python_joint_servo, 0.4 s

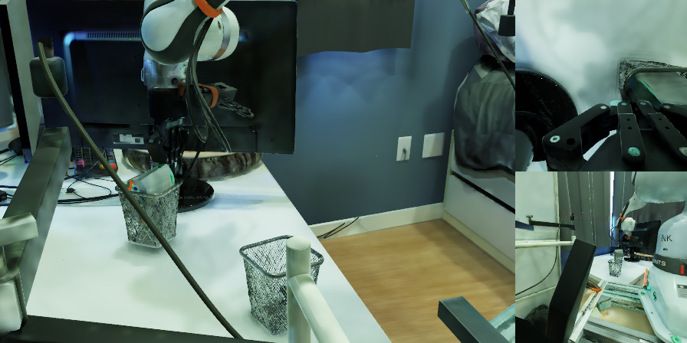R joints 5 47 12 -85 -3 130 -13, 677 203 121, -6 11 -99, -48 87 12, 4. Camera -189 719 514, 71 -60 -36, -65 -76 0
arm.servo_j([0.087, 0.822, 0.215, -1.481, -0.058, 2.261, -0.223])
arm.gripper.move(0.004)

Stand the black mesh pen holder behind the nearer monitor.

arm.servo_j([0.101, 0.867, 0.204, -1.434, -0.067, 2.259, -0.219])
arm.gripper.move(0.000)
